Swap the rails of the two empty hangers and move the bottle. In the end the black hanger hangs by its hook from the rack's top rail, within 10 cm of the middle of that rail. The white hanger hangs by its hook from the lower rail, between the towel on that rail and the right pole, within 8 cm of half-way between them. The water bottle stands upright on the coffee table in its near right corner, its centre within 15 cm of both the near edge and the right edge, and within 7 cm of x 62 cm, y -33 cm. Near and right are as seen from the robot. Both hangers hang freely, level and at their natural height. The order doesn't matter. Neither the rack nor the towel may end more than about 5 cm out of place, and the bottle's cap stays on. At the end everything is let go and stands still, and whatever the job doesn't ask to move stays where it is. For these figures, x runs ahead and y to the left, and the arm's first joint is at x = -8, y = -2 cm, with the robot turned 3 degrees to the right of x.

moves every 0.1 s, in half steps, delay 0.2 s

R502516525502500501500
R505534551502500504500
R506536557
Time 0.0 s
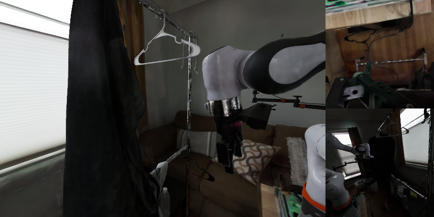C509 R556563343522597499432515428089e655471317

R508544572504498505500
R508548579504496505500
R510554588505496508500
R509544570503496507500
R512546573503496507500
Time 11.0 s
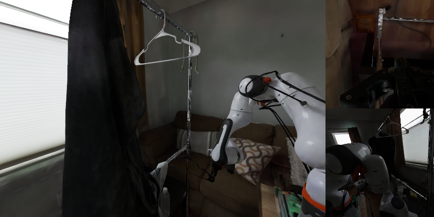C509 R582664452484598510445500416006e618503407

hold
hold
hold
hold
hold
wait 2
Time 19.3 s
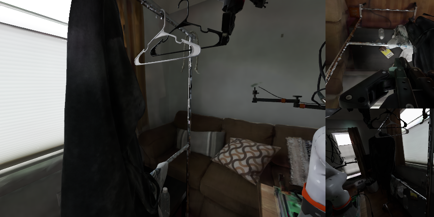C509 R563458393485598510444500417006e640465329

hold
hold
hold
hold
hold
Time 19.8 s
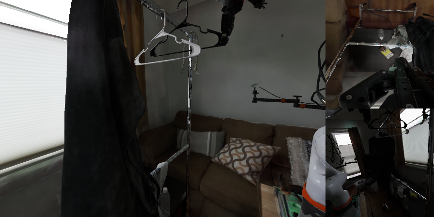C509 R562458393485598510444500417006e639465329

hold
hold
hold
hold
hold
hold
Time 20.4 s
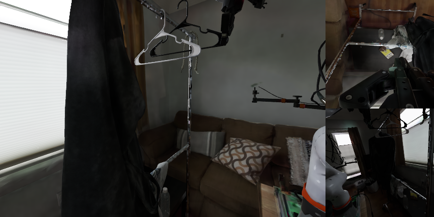C509 R563458393485598510444500417006e639465329

hold
hold
hold
hold
hold
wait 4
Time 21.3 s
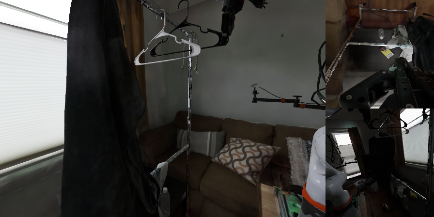C509 R563458393485598510443500418006e640465329

hold
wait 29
R480500513
R456500526
R437502538
R424500543
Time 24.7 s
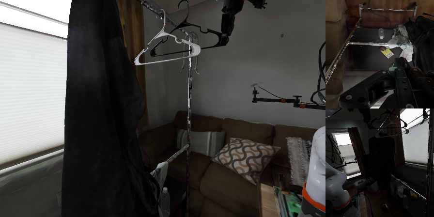C509 R562458394485598510443500418006e639465330

R429496540
R438490533
R454494523
R464500515
R477510506
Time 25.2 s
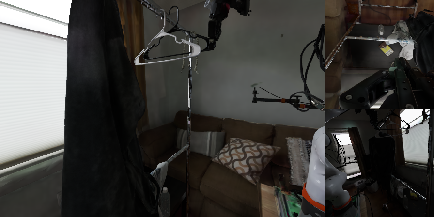C509 R552461401485598509445499417006e633464335

R486518500
R491520496
R494524494
R499524490
R500522488
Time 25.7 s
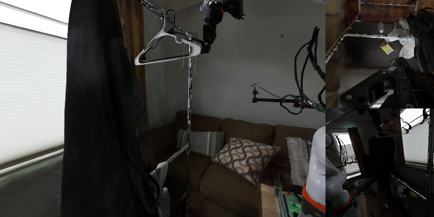C509 R548463404485598509445499417006e631464337

R503522488
R503522488
R503520488
R503514488
R503508488
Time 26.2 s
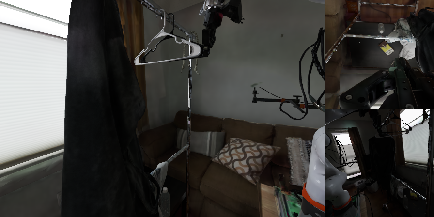C509 R548467404485598509445499417006e633464335

R500504488
R500500488
R499500490
R499500494
hold
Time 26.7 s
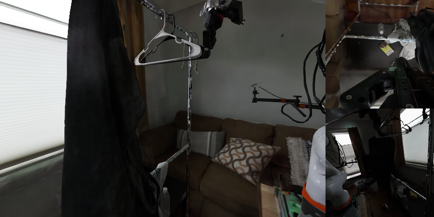C509 R548468403485598509444499417006e634464334

hold
hold
hold
hold
R501498503501500498539
R499498502501500498539
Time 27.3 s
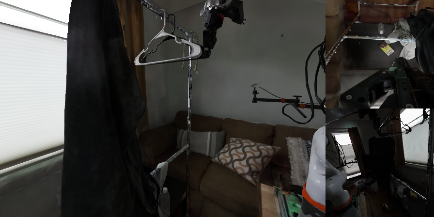C509 R548469402485598510443499418006e635464333

R499498502500500500537
R499498502500500500527
R499498502500500500517
R499498502500500500508
hold
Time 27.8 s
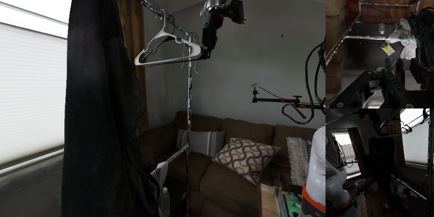C509 R548469402485598510443500418041e635464333

hold
hold
hold
hold
hold
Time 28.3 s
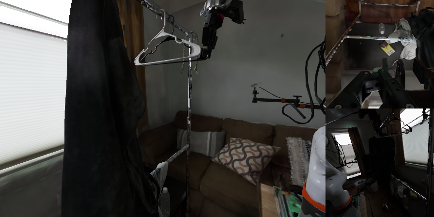C509 R548469402485598510443500418045e635464333

hold
hold
hold
hold
hold
hold
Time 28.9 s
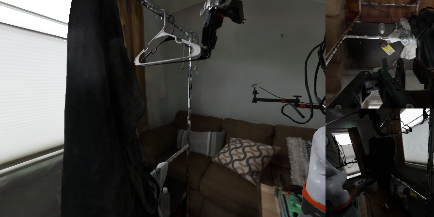C509 R548468402485598510443500418045e635464333

hold
hold
hold
hold
hold
hold
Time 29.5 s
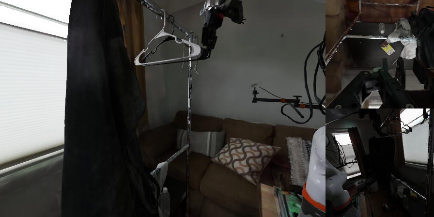C509 R548468403485598510443500418045e635464333

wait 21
R525496483
R549492465
R553492463
R564506453500500500500
R568526447498500499500
R569542445498502496500
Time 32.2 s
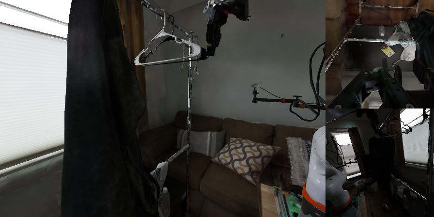C509 R553466399486598510443500418045e637465331

R550570456
R530592469498502496500
R512612482498502496500
R498596492
R491600496501502498500
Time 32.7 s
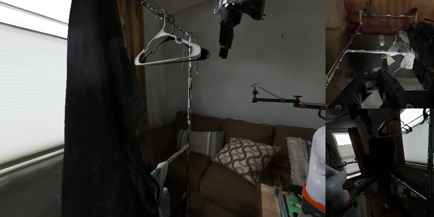C509 R563473391490599508442500418045e645467323

R487600498
R487608498504502501500
R488590500
R490592501504500501500
R491594503505498503500
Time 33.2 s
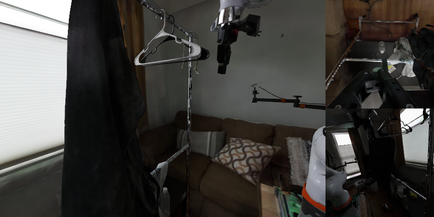C509 R562489391493600506442501419045e649469319

R490604508506498502500
R491588506505498503500
R492592509508496503540
R491594511508496503540
R490602515508494503540
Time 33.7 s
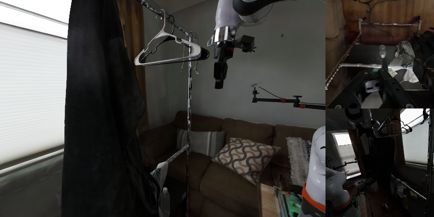C509 R560504392495600505442502418046e652470317

R492586512507494504531
R493588514507492504521
R492590516507492504511
R491598518509490504500
R493584514507492504500
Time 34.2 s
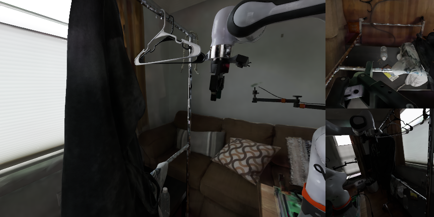C509 R558519394496600506443503418088e653470316

R492586516507490504500
R492588519507490504500
R489598524508488505500
R491584521507490504500
R490588522507490504500
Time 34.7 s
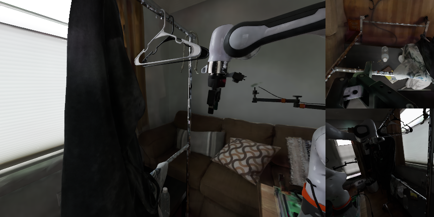C509 R557534397496600508446505416089e653470316

R489588524507490504500
R487598527507488504500
R490582522505490503500
R489586524505490503500
R489588528507490504500
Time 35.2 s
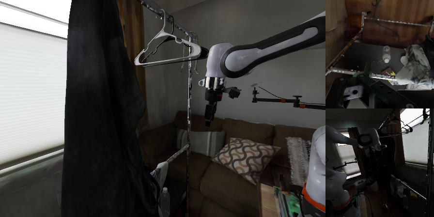C509 R555549401496599510450507414089e651469318

R486596532506488506500
R491582525506490506500
R492584526504490505500
R491586528506490506500
R489594531507488504500
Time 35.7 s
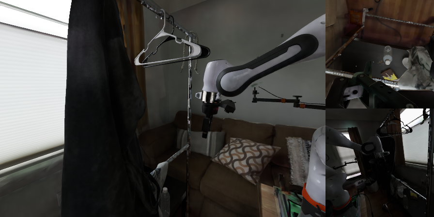C509 R553563405495599512454509411089e646467323

R492580526505490503500
R494584527505490503500
R492586531506490506500
R493594533506490506500
R498580529504492505500
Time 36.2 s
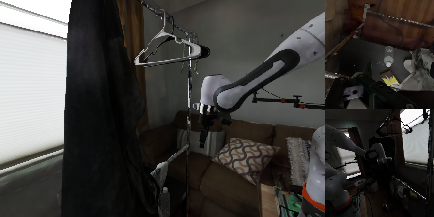C509 R550577409494599514459510409089e638465330

R498582529505492503500
R497584534507490504500
R496592536507490504500
R499578531504492505500
R498582529504492505500
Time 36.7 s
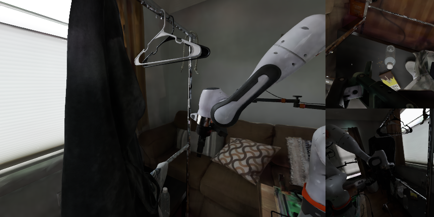C509 R548592413492598516464512408089e629464339

R495584533506490506500
R493590536506490506500
R496576531506492506500
R493580533505490508500
R488582537506490509500
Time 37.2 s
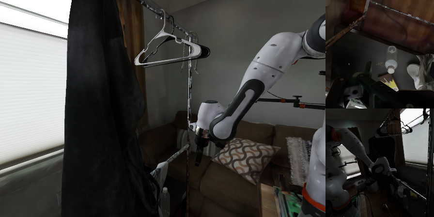C509 R546607417489598517468513406089e618466351

R484588540505488510500
R487574535505490508500
R484578535504490512500
R479580536506488513500
R478588538506488516500
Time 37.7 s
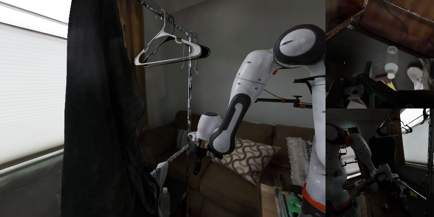C509 R544621421485597518473513404089e607472363

R483568530504490512500
R479572529502490516500
R471574529502488518500
R470576531503486521500
R468586531502486525500
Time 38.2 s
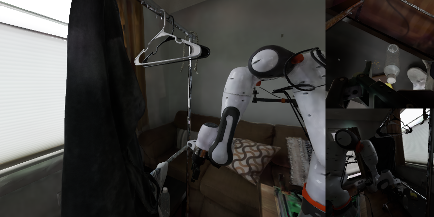C509 R541635425478596517479513403089e598482377

R464592529500484529500
R465584528500486529500
R460584529499486531500
R455584528500486533500
R456570526499488531500
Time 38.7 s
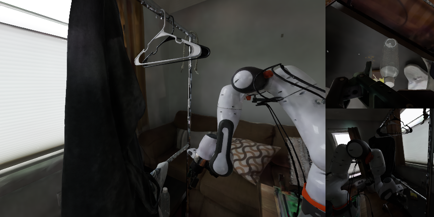C509 R536650428465593514487510401089e597497394

R455572525499488535500
R452574526496486538500
R458556525498490532500e583626578
R458554528499492535500
R459548526498492532500
